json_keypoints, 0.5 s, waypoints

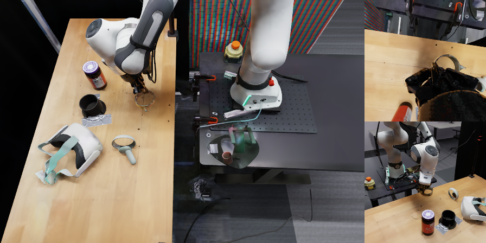R 433 55 91, -30 -2 -95, -18 98 3, 5. Camera 237 600 904, 3 -45 -89, -100 -6 -1
{"arm": {"points": [469.0, 57.4, 205.0, 435.1, 42.6, 90.2, 430.8, 66.7, 91.0]}}

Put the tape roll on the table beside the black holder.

{"arm": {"points": [543.2, 75.4, 192.4, 508.1, 61.2, 78.1, 504.8, 80.9, 78.4]}}
